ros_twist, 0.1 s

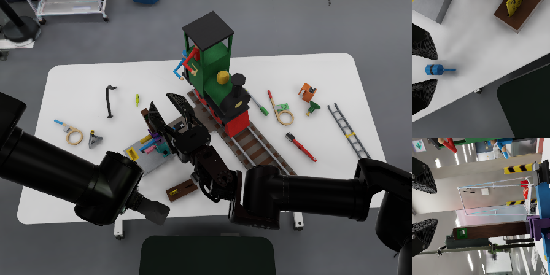R 498 107 293, 82 57 1, -57 82 11, 39. L 305 244 26, 10 21 -97, -90 43 0, 32. Camera 161 -12 856, 39 1 -92, 0 -100 -1

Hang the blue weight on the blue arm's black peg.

right_twist: {linear: {x: 0.000, y: 0.000, z: 0.000}, angular: {x: 0.00, y: 0.00, z: 0.00}}
right_gripper: {position: 0.040}
left_twist: {linear: {x: -0.002, y: 0.007, z: -0.030}, angular: {x: 0.00, y: 0.00, z: 0.00}}
left_gripper: {position: 0.032}
